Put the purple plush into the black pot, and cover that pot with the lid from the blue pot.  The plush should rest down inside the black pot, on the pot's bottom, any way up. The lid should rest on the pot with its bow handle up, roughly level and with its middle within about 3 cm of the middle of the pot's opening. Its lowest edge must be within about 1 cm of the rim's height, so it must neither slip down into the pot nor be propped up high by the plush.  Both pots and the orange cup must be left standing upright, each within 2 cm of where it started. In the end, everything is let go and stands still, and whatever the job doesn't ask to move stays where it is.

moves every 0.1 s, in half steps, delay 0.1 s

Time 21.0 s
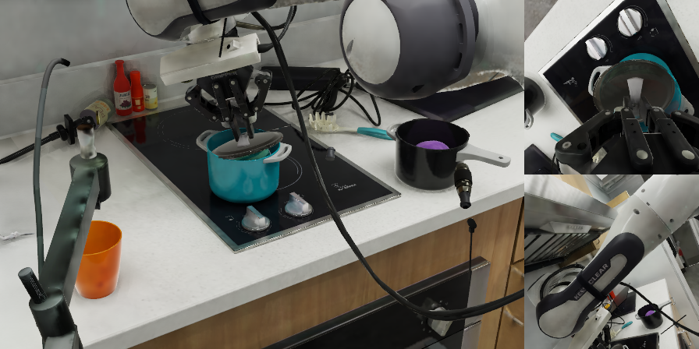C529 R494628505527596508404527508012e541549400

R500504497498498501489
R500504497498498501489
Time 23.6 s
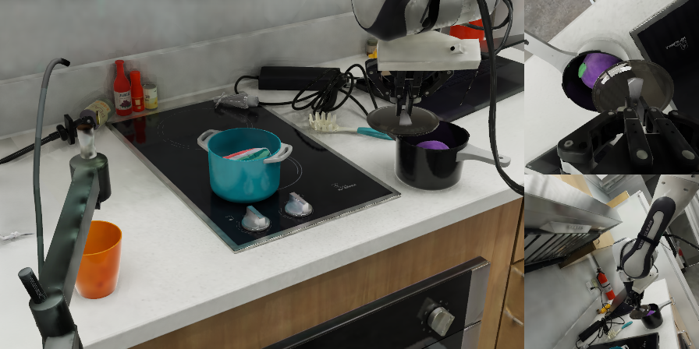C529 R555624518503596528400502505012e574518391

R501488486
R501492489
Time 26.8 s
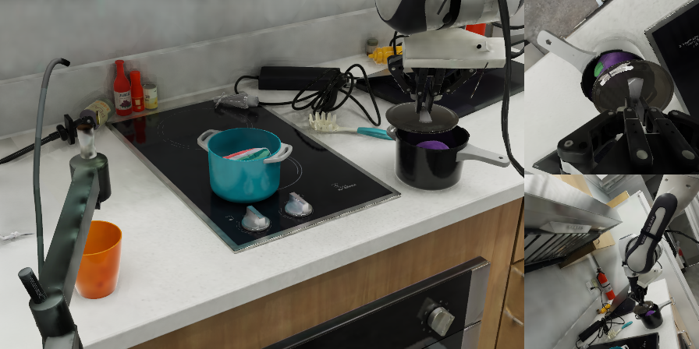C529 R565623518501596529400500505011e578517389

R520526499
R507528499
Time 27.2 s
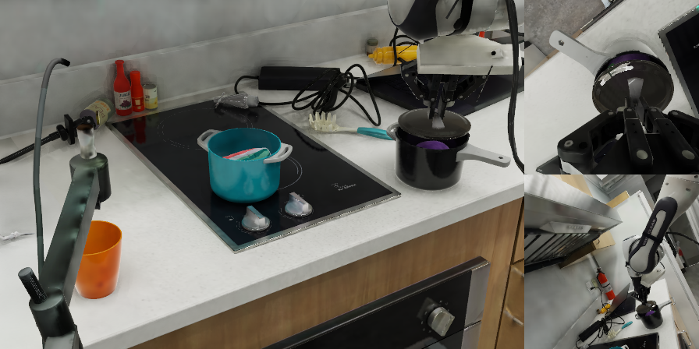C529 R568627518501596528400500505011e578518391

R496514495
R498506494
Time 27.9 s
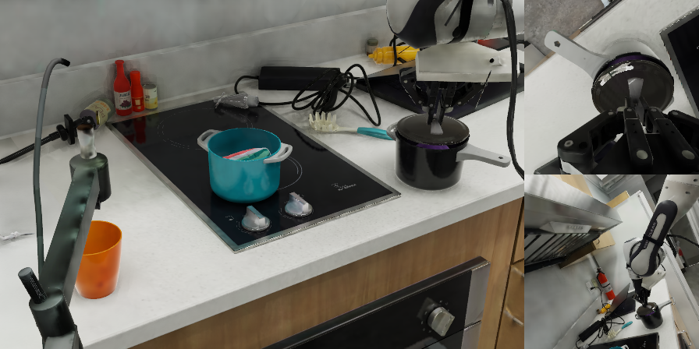C529 R568628518501596529400499505011e578519392

R499502493
R500500494
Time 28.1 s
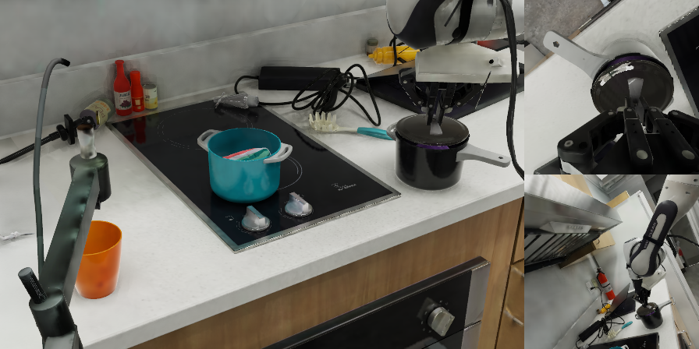C529 R567628518501596529400499505011e578519392

R500498494
R500496494
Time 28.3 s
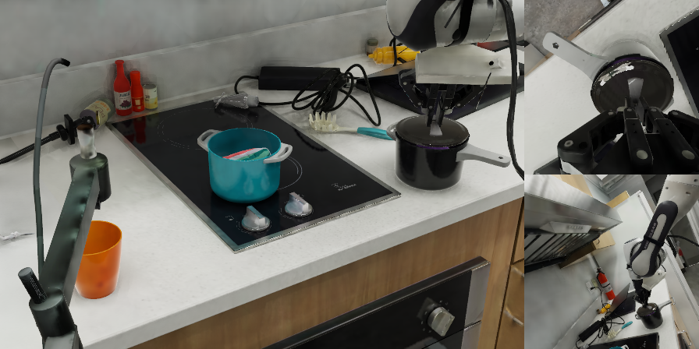C529 R567628518501596529400499505011e578519392

R500496494
R500496494
R502496496
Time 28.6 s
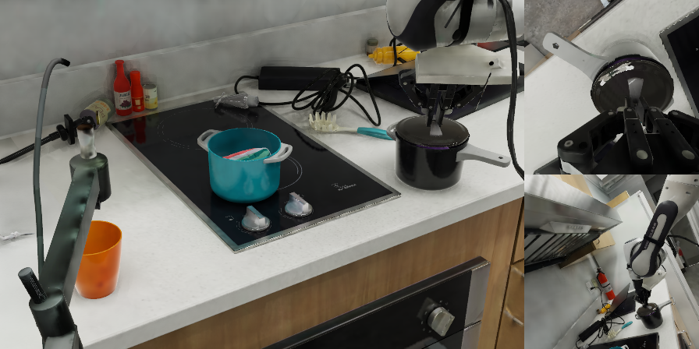C529 R567628518501596529400499505011e578519391

R500496497
hold
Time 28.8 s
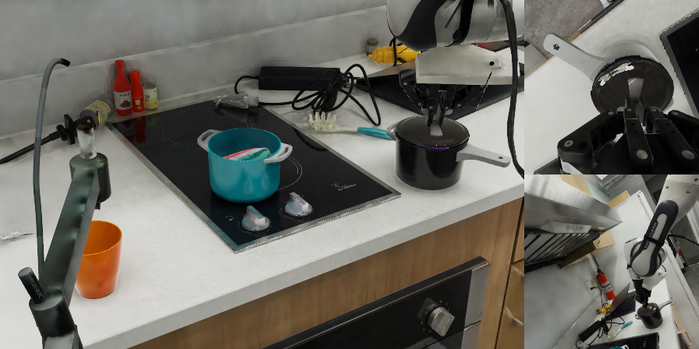C529 R568628517501596529400499505011e578519391

hold
hold
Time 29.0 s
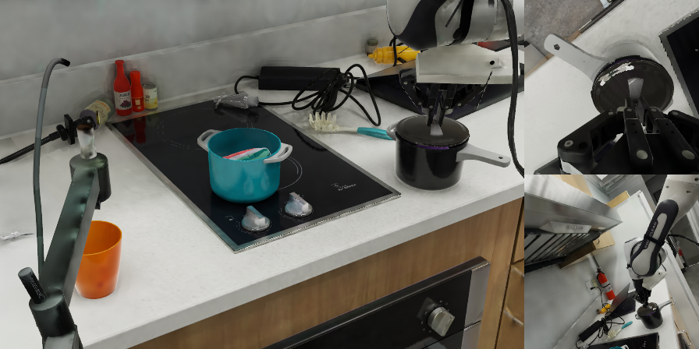C529 R568628517501596529400499505011e578518391

hold
hold
R500502500497500500529
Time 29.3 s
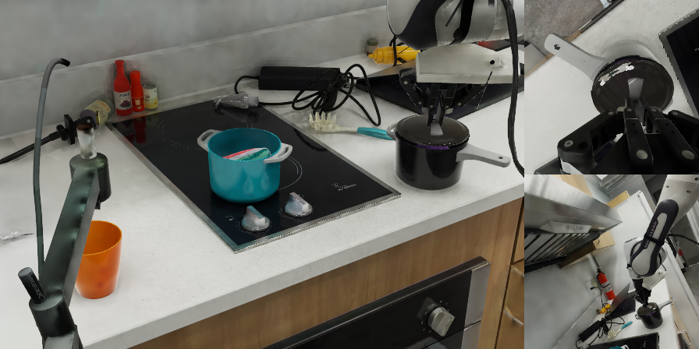C529 R568628517501596529400499505011e578518391

R500502500497500500529
R500504500497500500528
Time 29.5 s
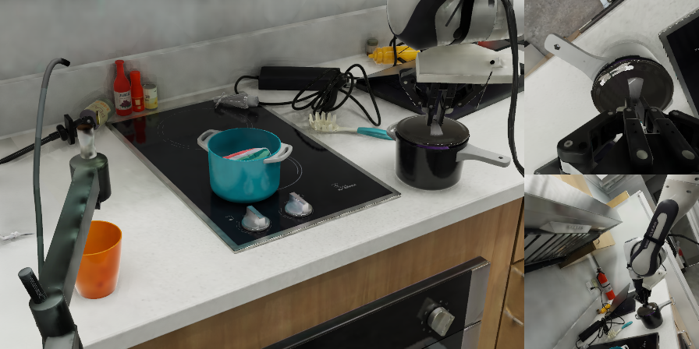C529 R568628517501596529400499505022e578518391

R500504500497500500518
R501492502498500501509
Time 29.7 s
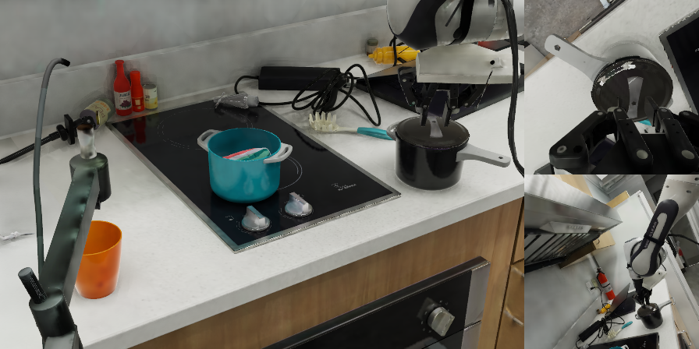C529 R568628517501596529400499505040e578518391

R500480503
R500454500
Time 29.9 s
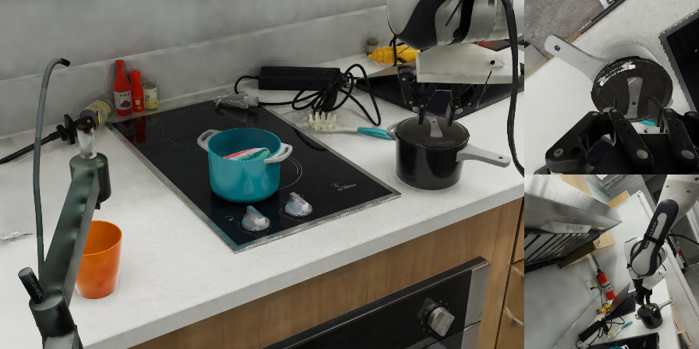C529 R568627517500596529400499505040e579518390

R502430496
R504422492
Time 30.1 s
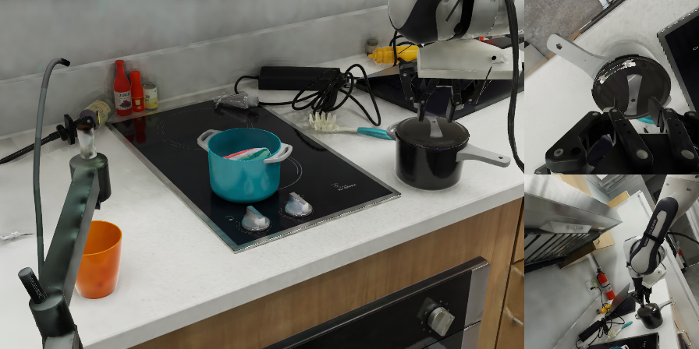C529 R568622517500596529400499505040e579516388

R505424488
R505444488
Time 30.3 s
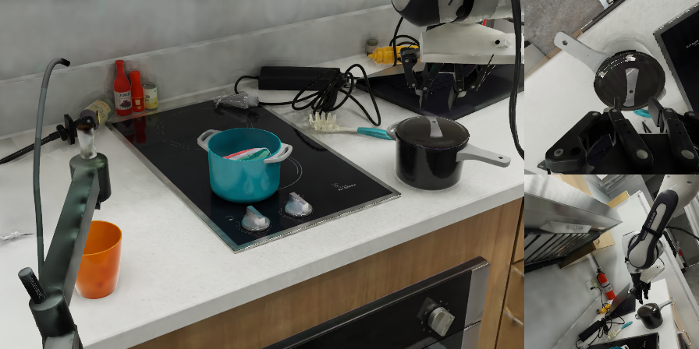C529 R568616516500596529400499505040e579514386

R504464489
R502486490
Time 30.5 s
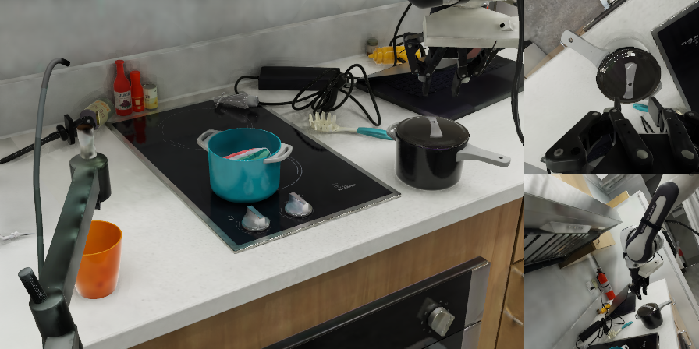C529 R568613515500596529400499505040e579513385

R502498493
R502504496
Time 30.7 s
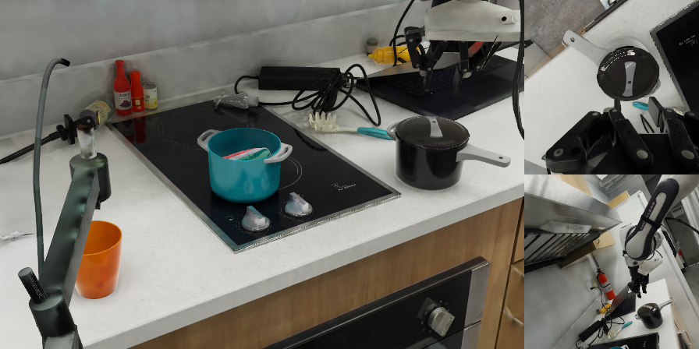C529 R568612515500596529400499505040e579513384

R502504496
R502504496
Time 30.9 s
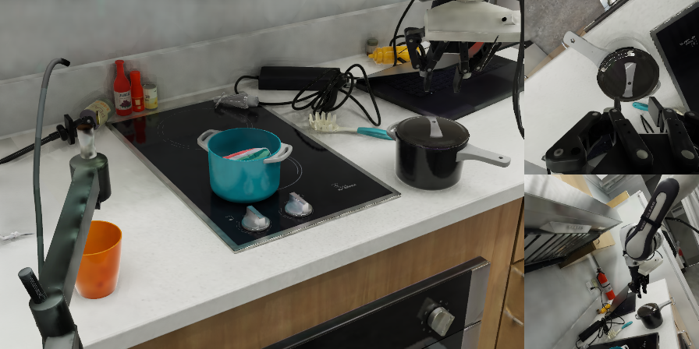C529 R568612515500596529400499505040e579513384

R502502499
hold
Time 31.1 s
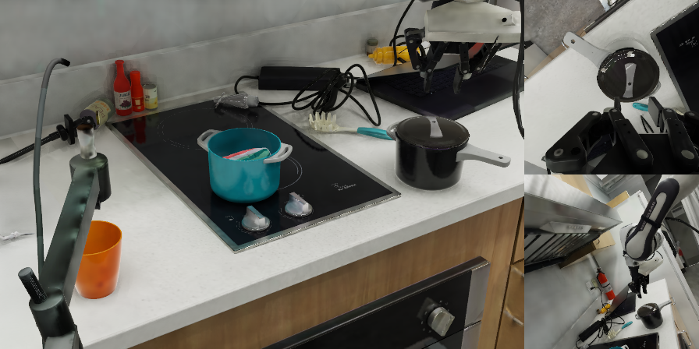C529 R568613514500596528400499505040e579513384

hold
hold
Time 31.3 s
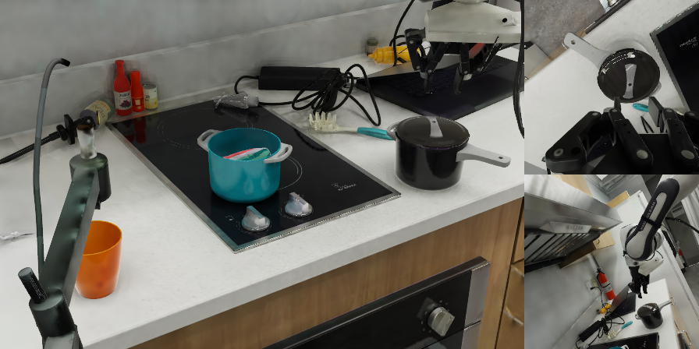C529 R568613514500596528400499505040e579513384

hold
hold
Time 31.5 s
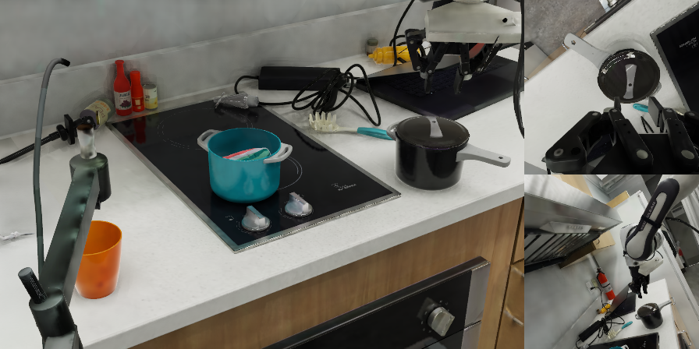C529 R568613514500596528400499505040e579513384

hold
hold
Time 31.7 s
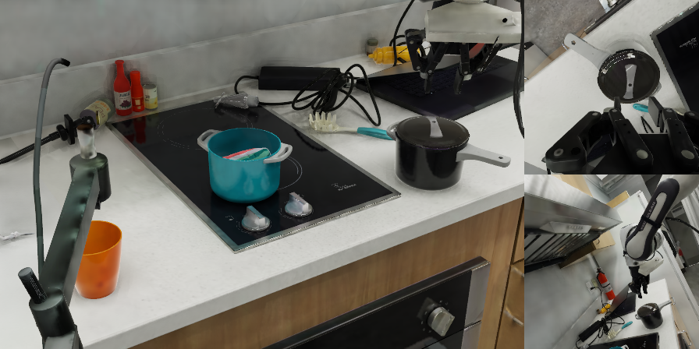C529 R568613514500596528400499505040e579513384

hold
hold
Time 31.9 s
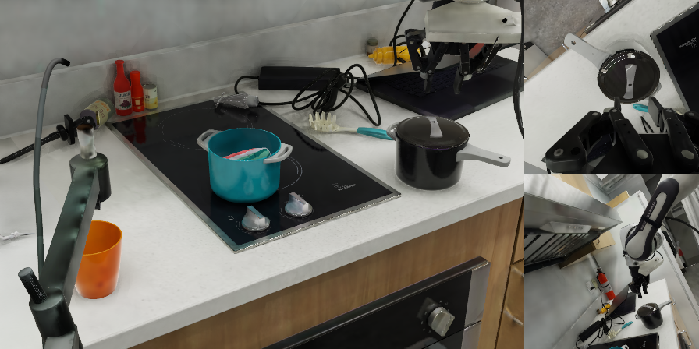C529 R568613514500596528400499505040e579513384

hold
hold
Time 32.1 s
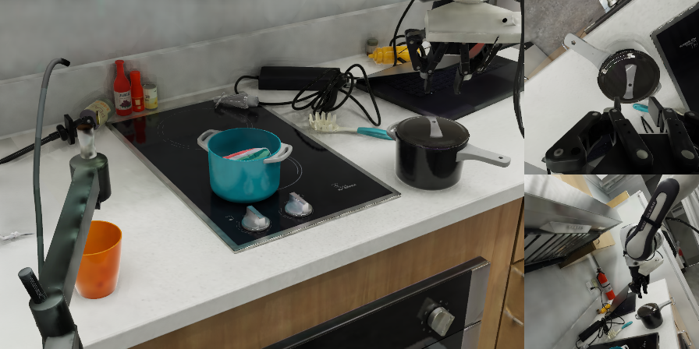C529 R568613514500596528400499505040e579513384

hold
hold
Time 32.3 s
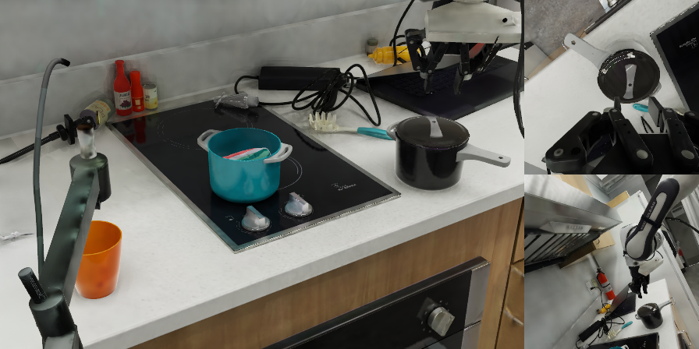C529 R568613514500596528400499505040e579513384

done
